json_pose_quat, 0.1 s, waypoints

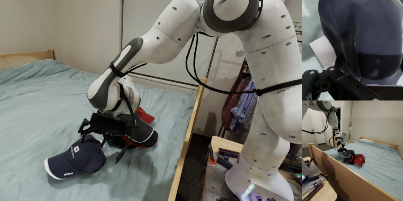R 624 140 93, 27 32 -91, 71 58 41, 83. Camera 199 529 570, 35 -84 -41, -90 -42 9
{"arm": {"position": [0.624, 0.140, 0.093], "rotation": [0.054, 0.411, 0.886, 0.208], "gripper": 0.083}}

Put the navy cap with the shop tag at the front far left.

{"arm": {"position": [0.616, 0.149, 0.094], "rotation": [0.039, 0.353, 0.910, 0.213], "gripper": 0.044}}
